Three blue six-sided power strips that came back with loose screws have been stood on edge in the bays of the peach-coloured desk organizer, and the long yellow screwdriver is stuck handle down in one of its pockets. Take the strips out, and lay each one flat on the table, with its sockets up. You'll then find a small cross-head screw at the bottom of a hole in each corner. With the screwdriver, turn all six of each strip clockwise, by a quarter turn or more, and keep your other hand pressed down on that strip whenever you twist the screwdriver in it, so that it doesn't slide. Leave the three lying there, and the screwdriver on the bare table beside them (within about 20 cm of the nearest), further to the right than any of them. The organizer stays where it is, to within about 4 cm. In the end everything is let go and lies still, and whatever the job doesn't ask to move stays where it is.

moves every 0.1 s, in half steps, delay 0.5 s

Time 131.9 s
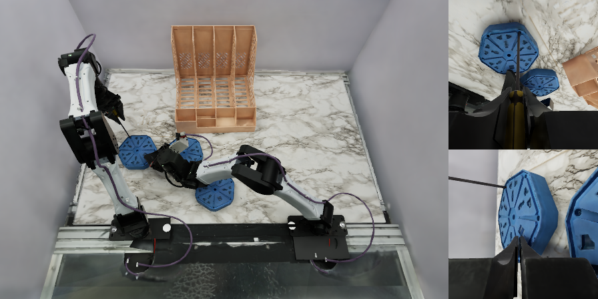C561 R436737371436530571550586509000 L413702391500600503560497580017

R504512498 L506508500
R504512498 L506508500
R504512498 L504506498
R504512498 L504506498
R504512498 L504506498
R504512498 L504506498
R504512498 L503506497
R504512498 L503506497
R504512498 L503506497
R504512498 L503506497
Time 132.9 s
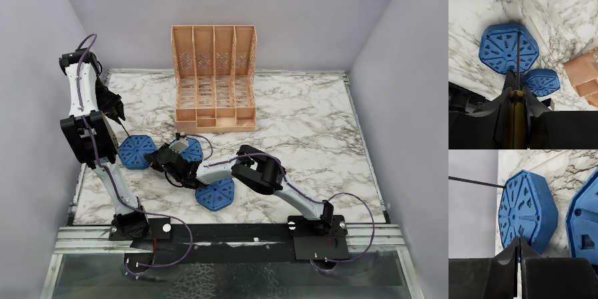C561 R436737371436530571550586509000 L413702391500600503561498579017

R504512498 L503506497
R504512498 L503506497
R504512498 L507508498
R504512498 L510512498496502496490
R504512498 L498512496496498496490
R504512498 L488514495496494496490
R504512498 L490514502497496497490
R504512498 L495516509497498497490
R504512498 L499514504499548499490
R504512498 L496514499501594501490
R504512498 L494514495503636503490
R504512498 L496514496504658504490
R504512498 L489516498503668503490
R504512498 L480516498502670504490
R504512498 L476516502501672501490
R504512498 L475516507500672503490
R504512498 L478516509500672503490
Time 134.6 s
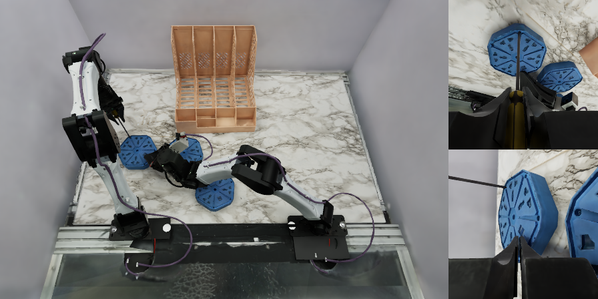C561 R436737371436530571550586509000 L413702391500600505587498549017

R504512498 L483516512500672503490
R504512498 L489516509500672500490
R504512498 L495516506499670499490
R504512498 L494514503499668499490
R504512498 L494514503499664499490
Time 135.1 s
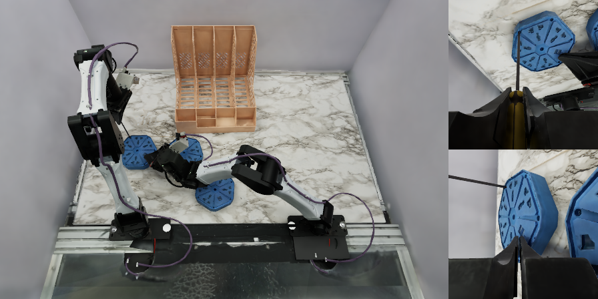C561 R436737371436530571550586509000 L413702390503600506588500453017

R504512498 L490514496497618497490
R504512498 L488514489496572499490
R504512498 L491492483501534499490
R504512498 L492468476508514500490
R504512498 L493446472516504501490
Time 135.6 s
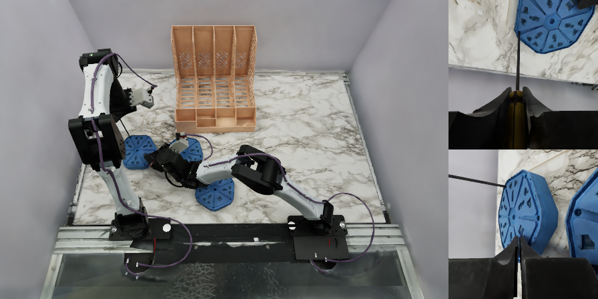C561 R436737371436530571550586509000 L412702389507600503507502400017

R504512498 L496426469521500503490
R504494498 L499406463528460502490
R504476498 L501398457532422497490
R504450498 L504402452532390489490
R504426498 L504408452530370482490
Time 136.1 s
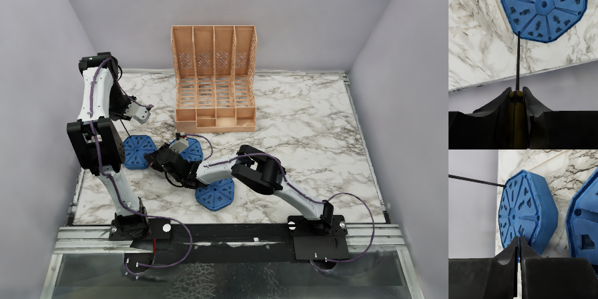C561 R436737371436530571550586509000 L412702389507600501466504406017

R483394465503474497500 L513428463525362476490
R456362432504446504500 L523444475520360472490
R478322420512416517500 L545460481517362470490
R504280416517394535500 L560470485514366467490
R571302438513388536500 L580476490511370464490
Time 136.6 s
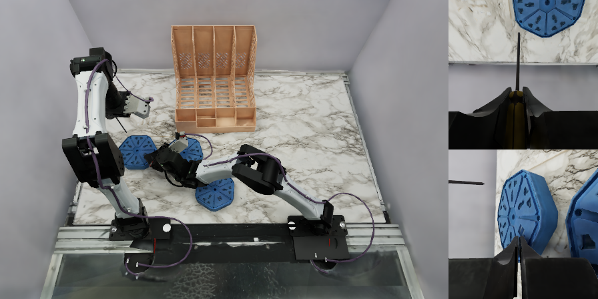C561 R436737371436532570552585508000 L412691384504599516494516401017

R619320471511390541500 L592474495513374463490
R647350500511398541500 L602474499510376463490
R656380505510402539500 L609474503510378463490
R627378533522422544500 L614476510508378461490
R601368558533440550500 L614480515506376462490
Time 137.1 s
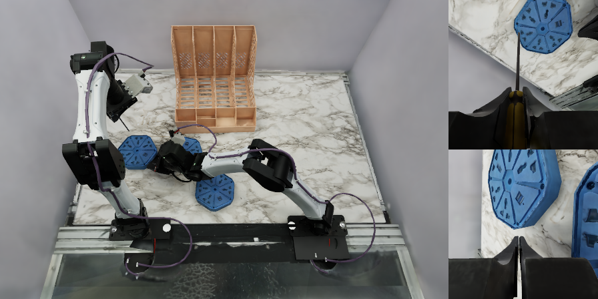C561 R441735361422548541559578521000 L420686380501597523564517425017

R557376580543464554500 L609490524501374463490
R526390592550482552500 L606500533496372463490
R497430565544490544500 L596516543489368468490
R480472539535492535500 L588524549486366471490
R472490515529490527500 L568522550485360475490
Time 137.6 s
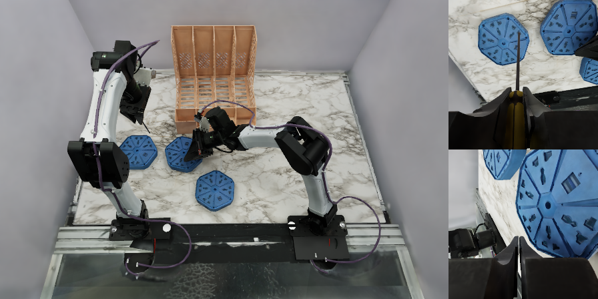C561 R477730369412546493542585533000 L441686380502597523599501487017

R475492507523492522500 L551514548488356478490
R472460512526492524500 L528500537495390482490
R469444515525496526500 L515490528501426487490
R471442517524498525500 L508486521505460491490
R469442515524498525500 L505484515507476493490
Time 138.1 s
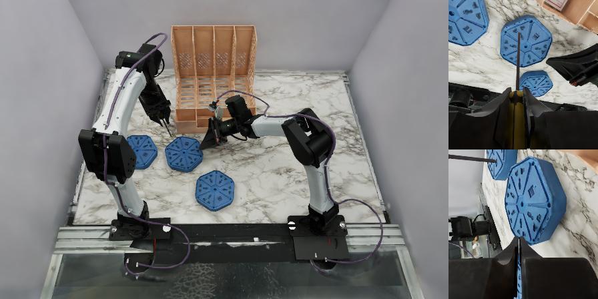C561 R485733379409540491534586537000 L456692383502599513587492548017

R472440515522498523500 L503484514508484494490
R472440515522498523500 L502484513507490495490
R472442518522498523500 L502486510507492495490
R474444517523498522500 L500486506506496497490
R474446517522498520500 L500486506506498497490
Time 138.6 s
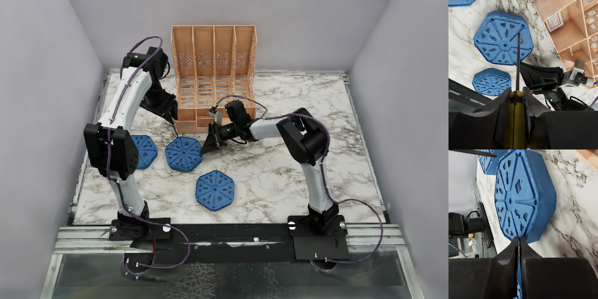C561 R485737378409540489533586538000 L460695387501600508553493585017

R478450515522498518500 L500486503
R482454513520498516500 L499488501
R486460515518500513500 L500488500
R491466513515500511500 L500488500
R495480509510500507500 L500490500
